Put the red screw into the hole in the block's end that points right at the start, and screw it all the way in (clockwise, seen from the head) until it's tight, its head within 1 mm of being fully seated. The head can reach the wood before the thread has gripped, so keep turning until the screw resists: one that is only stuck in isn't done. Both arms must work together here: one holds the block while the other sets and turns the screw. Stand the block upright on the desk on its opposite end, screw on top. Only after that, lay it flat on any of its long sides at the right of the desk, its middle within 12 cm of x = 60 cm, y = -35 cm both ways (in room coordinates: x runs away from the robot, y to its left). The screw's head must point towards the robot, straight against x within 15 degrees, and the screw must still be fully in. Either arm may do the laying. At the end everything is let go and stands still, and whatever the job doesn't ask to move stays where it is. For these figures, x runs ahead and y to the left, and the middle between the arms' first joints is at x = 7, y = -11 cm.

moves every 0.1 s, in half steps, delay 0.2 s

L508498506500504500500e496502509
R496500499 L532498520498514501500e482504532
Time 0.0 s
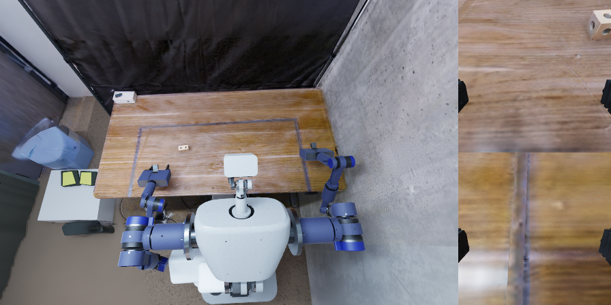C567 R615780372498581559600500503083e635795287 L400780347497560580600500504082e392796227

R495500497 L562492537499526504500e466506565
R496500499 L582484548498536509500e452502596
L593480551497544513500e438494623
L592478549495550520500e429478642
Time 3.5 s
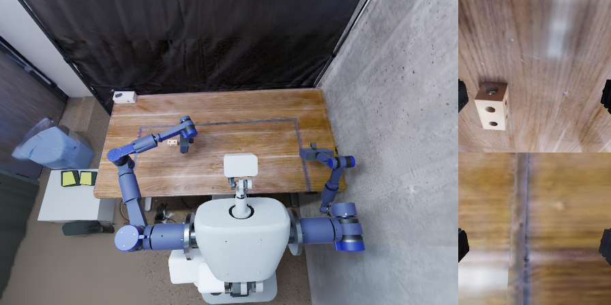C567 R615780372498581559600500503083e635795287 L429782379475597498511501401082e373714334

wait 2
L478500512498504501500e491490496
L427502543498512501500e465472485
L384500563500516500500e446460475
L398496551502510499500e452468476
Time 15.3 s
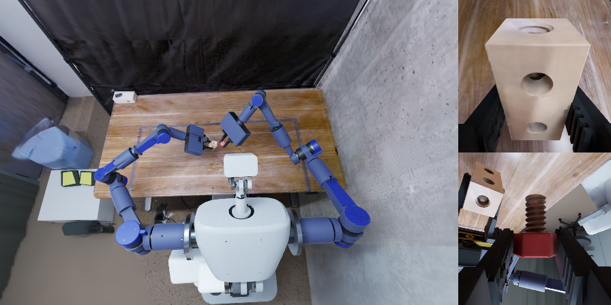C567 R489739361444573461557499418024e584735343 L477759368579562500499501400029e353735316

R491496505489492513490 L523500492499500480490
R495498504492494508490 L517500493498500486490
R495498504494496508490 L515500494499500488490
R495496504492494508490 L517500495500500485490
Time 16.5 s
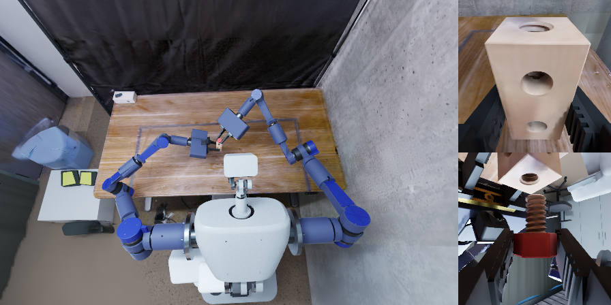C567 R485735364437548439569499428024e578732342 L487754364595530499498501400029e355751309

R499492502 L504490499
R498496501 L502496499
hold
hold
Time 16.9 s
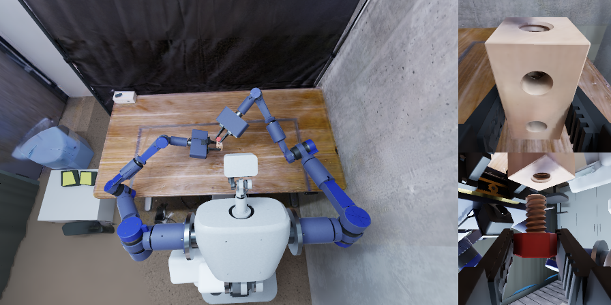C567 R484733364437544436571499429024e576729343 L487752364596527498498500400029e355753308

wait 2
L499492502
L495486505
L493482506
L497490503
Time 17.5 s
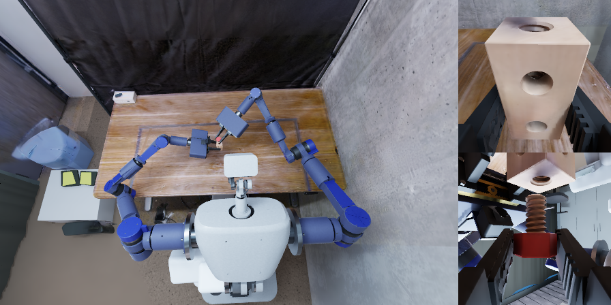C567 R484733364437544436571499429024e576729343 L487750364596526498498500400029e355753308

L498494501
L500494500
L502494501
L505498503
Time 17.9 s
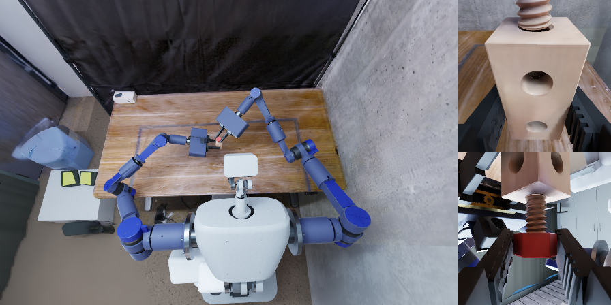C567 R484733364437544436571499429024e576729343 L487749365596526498498500400029e355752309

L505500503
L505500503
L503498503
L503498503
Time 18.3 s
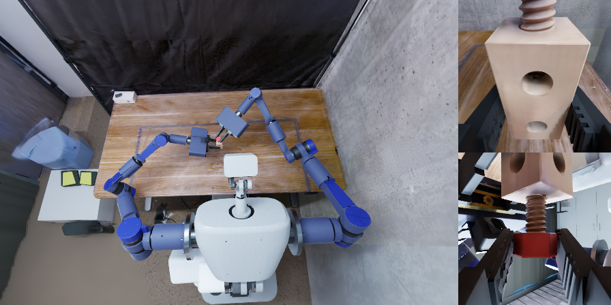C567 R484733364437544436571499430024e576729343 L487748365596526498498500400029e356752309

L498494501
L495490497
L495490497
L498492499
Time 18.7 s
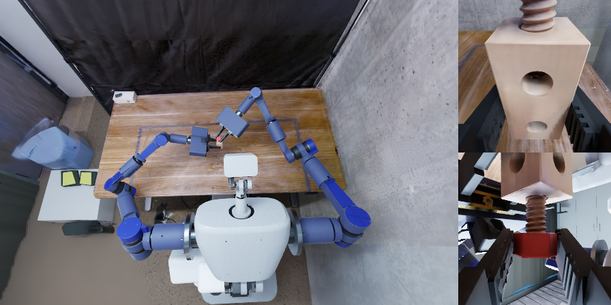C567 R485733364437544436571499429024e576729343 L487748365596526498498500400029e356751310

L500496500
hold
hold
hold
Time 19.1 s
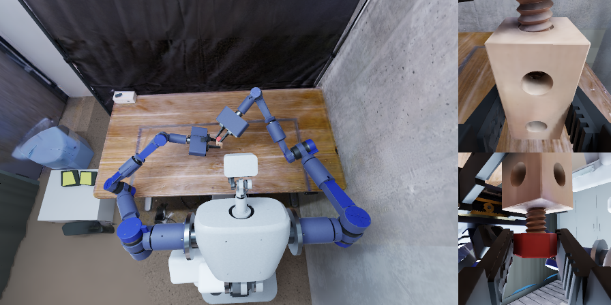C567 R484733364437544436571499429024e576729343 L487746365596526498498500400029e356751310

R500498500501502498515
R502498499501504498515
R500502500499514490508
R501504502497522480500
R501504502498526478500
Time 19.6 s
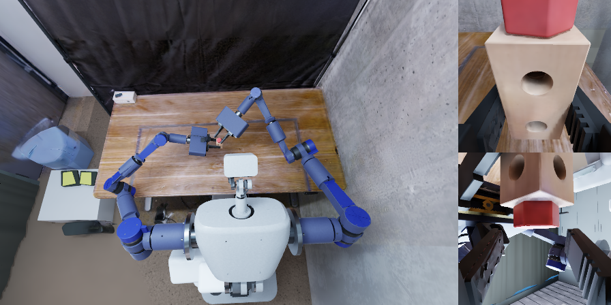C567 R484732364436546439567496426038e577731342 L487746365596526498498500400029e356751310

R500504500500530477500
R500504500500530477500
R501504502500528477500
R501502502500528477500
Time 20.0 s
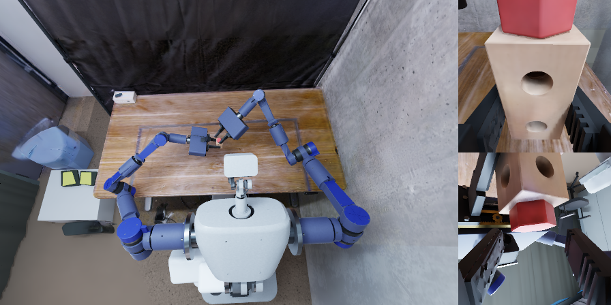C567 R484733364433558454546484413038e581736342 L487746365596526498498500400029e356751310

R502502501500530477500
R502502501498530476500
R500502500498528476500
R500502500500528477500
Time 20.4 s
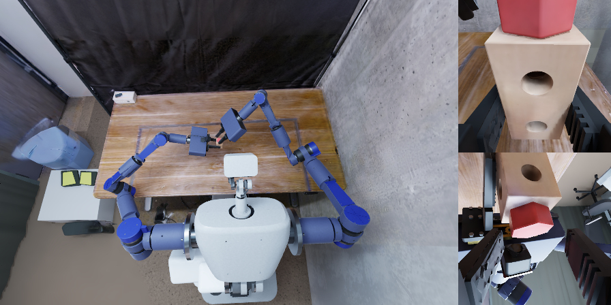C567 R484734364435567465525476406038e582736343 L487746365596526498498500400029e356751310

R500502500500528477500
R501500502500528477500
R500500500499528475500e469488492
R502500499499530475500e447496481
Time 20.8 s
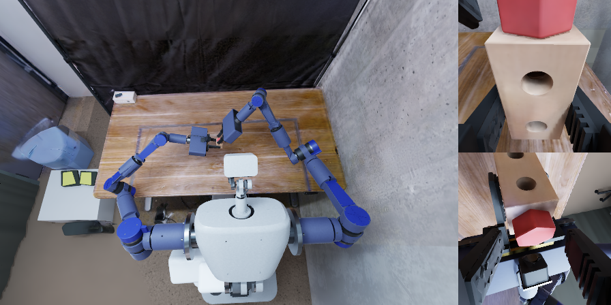C567 R484734365441578478500472404038e579734342 L487746365596526498498500400029e356751310

R499498498498530478500
R499500498498528478500
R496500495498528478500
R497498497498530478500
